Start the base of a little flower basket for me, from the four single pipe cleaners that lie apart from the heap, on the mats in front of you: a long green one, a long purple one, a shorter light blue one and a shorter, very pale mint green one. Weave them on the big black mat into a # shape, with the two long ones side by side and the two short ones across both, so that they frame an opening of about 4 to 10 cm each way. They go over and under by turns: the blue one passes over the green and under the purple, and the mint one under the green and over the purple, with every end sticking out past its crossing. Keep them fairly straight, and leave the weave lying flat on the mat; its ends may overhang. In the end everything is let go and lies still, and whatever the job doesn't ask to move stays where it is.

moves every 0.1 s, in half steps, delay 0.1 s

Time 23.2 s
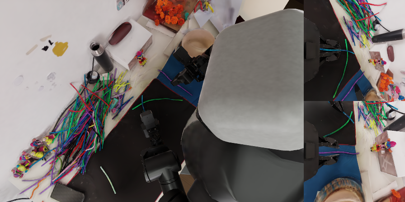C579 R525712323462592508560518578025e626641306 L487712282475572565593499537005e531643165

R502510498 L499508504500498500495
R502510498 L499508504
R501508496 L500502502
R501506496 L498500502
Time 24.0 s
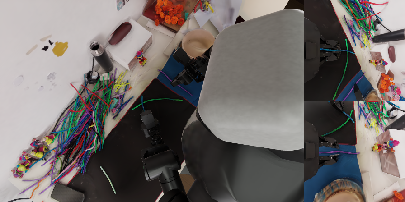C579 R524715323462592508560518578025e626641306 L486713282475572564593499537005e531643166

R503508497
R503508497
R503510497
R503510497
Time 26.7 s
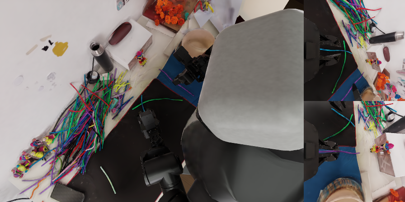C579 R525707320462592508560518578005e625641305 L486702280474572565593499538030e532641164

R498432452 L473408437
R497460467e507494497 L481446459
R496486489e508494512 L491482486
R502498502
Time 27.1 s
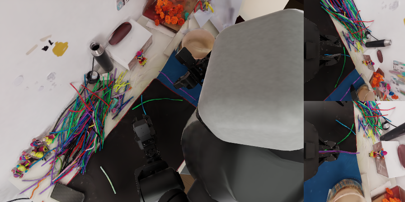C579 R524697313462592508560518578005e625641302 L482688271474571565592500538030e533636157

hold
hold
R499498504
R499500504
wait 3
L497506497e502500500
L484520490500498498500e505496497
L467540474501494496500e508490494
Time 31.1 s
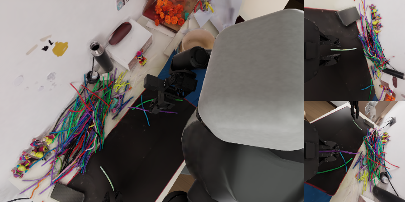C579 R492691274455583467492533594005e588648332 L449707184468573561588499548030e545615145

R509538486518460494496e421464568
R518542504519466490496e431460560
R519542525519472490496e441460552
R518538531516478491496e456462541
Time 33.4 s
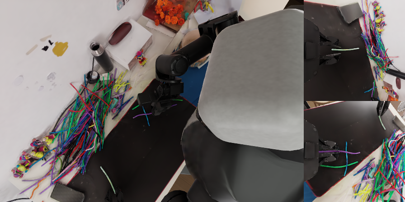C579 R497712277472592473468517593005e571639347 L449715184469573560588499547024e542618146

R503508495498502500526 L495504505500502500476
R500502498500500500526 L497500503500500500476
R502502500500500500521 L498500502500500500484
R502500498500500500508 L498500502500500500495
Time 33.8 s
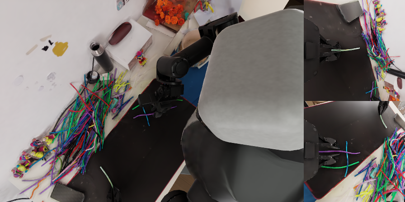C579 R498713276472592473468518593028e572640346 L449715184469573561589499546005e541619146

L500500502500500500495
L500500502500500500495
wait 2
R500474500 L500472500
R500450500 L500446500
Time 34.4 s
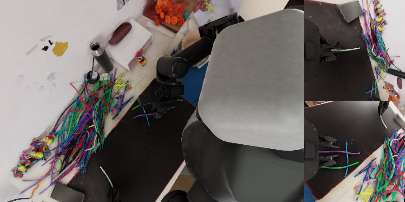C579 R499711276473592473469518593030e572639347 L449714185469573560589499547005e543618146

R496434509 L509420514
R500432516 L521412527
R504432526 L533406544
R508432528 L541406552
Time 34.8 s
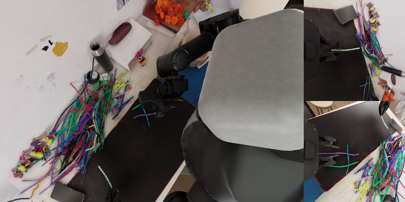C579 R501698277473592472469519593030e571636350 L452698190469573560588499547005e549609144

R509432531 L544406557
R509432531 L544406557e541426499
R501460521 L525442532e520448494
R493486511 L511482507
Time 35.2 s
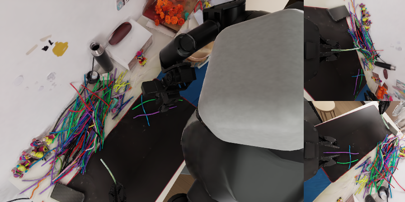C579 R503687282473592472468518593030e572632355 L459682200469573561588499547005e557600145

R495498503 L501500496
R495498503
R495498503
R495498503
R497498503
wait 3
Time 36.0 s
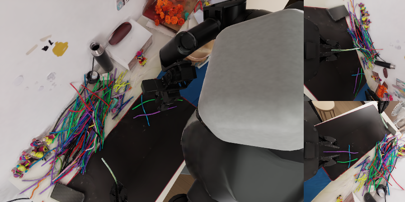C579 R503686283472592473468518593030e572631356 L460681201469573561589499546005e557598144

hold
R502506502500502500500e503498503
R502524509504508499500e509494506
R510548519511512498500e516490512
R518566529514516501500e523484517
R523574534516518504500e532480522
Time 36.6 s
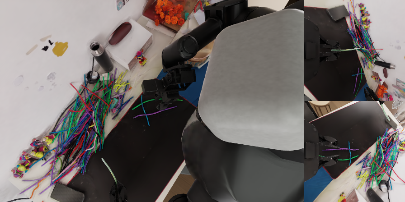C579 R502694287467593482478511597030e575629358 L460681201469573561589499546005e557598145

R530574538515518507500e536476522
R533568536512516511500e542474522
R540556534509514514500e545472520
R540540523505510515500e543470520
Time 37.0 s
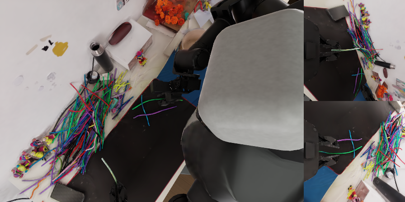C579 R505706295458591495490501600030e582625362 L460681201469573561589499546005e557598145

R542526514501506515500e540472515
R536512506499504514500e536476512
R533506501498502510500e529482509
R523504497497502505500e517488506
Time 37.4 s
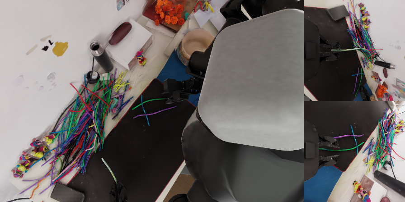C579 R510709299447585498496500600030e589619365 L460681201469573561589499546005e557598145

R513502497e506496501
R507502495
hold
hold
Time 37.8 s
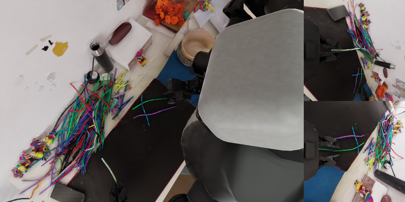C579 R512709298445584498497501600030e591618365 L460681201469573561589499546005e557598145

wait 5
R500504500500500500489
R500506498500500500489
R503508497500500500492
R503510497
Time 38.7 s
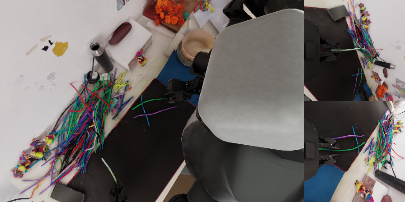C579 R512710298445583498497500600020e591619365 L460681201469573561589499546005e557598145

R502510498
R501510496
R501508496
R501508496
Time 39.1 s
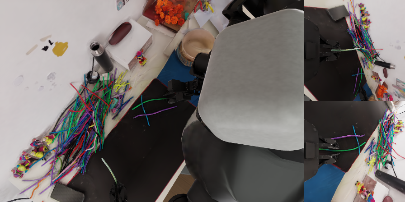C579 R512712298445583498497500600020e591619365 L460681201469573561589499546005e557598145

R501510496
R501510496
R503510497
R503508497
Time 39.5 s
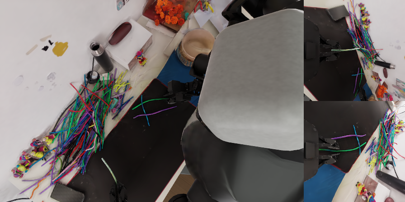C579 R512714298445583498497500600020e591620364 L460681201469573561589499546005e557598145

R503508497
R500506498
R500506498
R500508498
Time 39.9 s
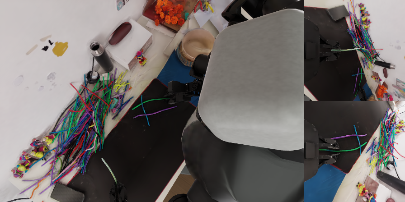C579 R513715298445584498497500600020e591621364 L460681201469573561589499546005e557598145

R500508498
R500508498
R501508496
R503508497
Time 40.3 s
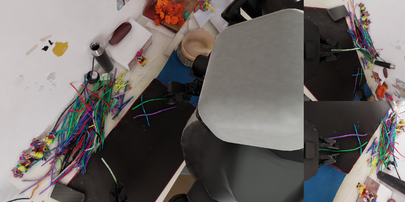C579 R512716298445583498497500600020e590621364 L460681201469573561589499546005e557598145

R500500500
R500500500
hold
hold
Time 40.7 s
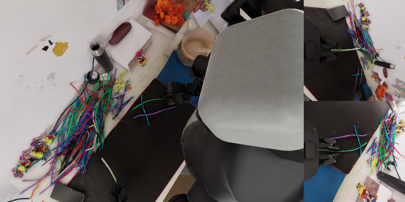C579 R512716297445583498497501600020e590621364 L460681201469573561589499546005e557598145

hold
R500500500500500502487
R500500500500500502487
R502502500500500500492
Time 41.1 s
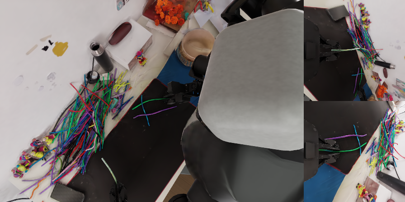C579 R512716297444583498497501600012e590621364 L460681201469573561589499546005e557598145

hold
hold
hold
hold
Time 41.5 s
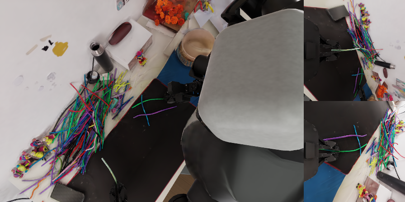C579 R512716297444583498497501600006e590621364 L460681201469573561589499546005e557598145

R502494500
R502488500
R498480500
R496474501
R494472501
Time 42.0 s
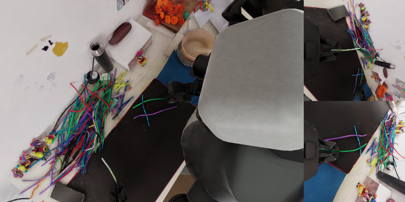C579 R513713297445584497496501600006e591620364 L460681201469573561589499546005e557598145

R492472500
R492480500
R491490502
R493494503
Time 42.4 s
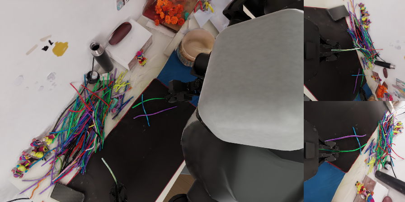C579 R513710297445583497496501600006e591619365 L460681201469573561589499546005e557598145

R493494503
R493494503
R494494501
R496496501
R498498500
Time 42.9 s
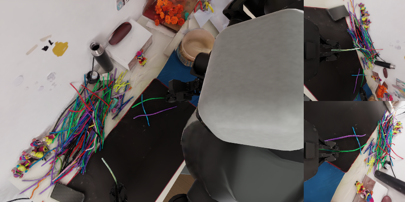C579 R512710297445583498497501600006e591619365 L460681201469573561589499546005e557598145

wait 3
L501504506502500498495e498506500
L506516528505498495495e493520503
L511534558511494488495e487540503
L520546593514494483495e476558507
L532552620515496479495e467572509
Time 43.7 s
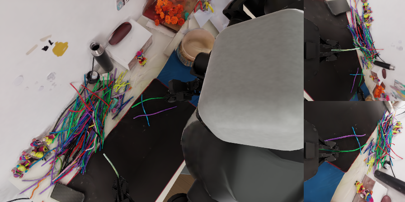C579 R512710297444583498497501600006e591619365 L462688210472572563586490550005e555605146

L547552644516500475495e460580515
L565546656514506473495e452586520
L583538658511514472495e445586525
L597528651506520473495e440582529
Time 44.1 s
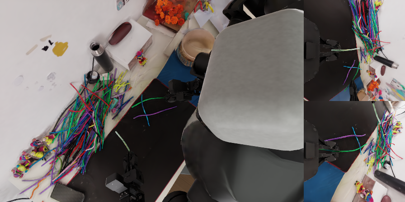C579 R512710297444583498497501600006e591619365 L473698234485572568583472549005e548618149

L605518634499526477495e437576533
L608510611496530481495e437566533
L604504585493530486495e440554531
L593504558490530491495e446544529
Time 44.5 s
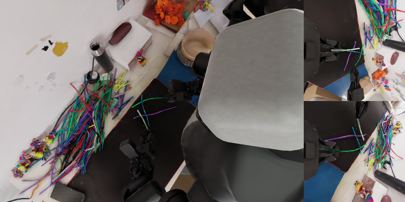C579 R512710297444583498497501600006e591619365 L497703259511575565584458534005e535633155

L578500538491528496495e453534524
L555500521492522498495e465522519
L533500509496514499495e477512509
L509500504e489504502
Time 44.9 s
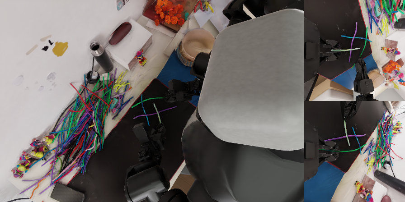C579 R512710297444583498497501600006e591619365 L509703265522578559587457523005e528639159

hold
hold
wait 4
L496506509
L494512519
